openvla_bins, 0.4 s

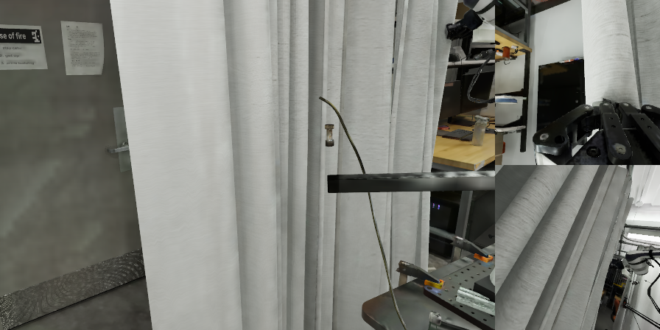R 714 -447 1338, -24 24 94, -96 6 -26, 6. Camera 548, 0 -95 -30

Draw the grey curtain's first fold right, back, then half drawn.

93 137 98 128 110 122 0
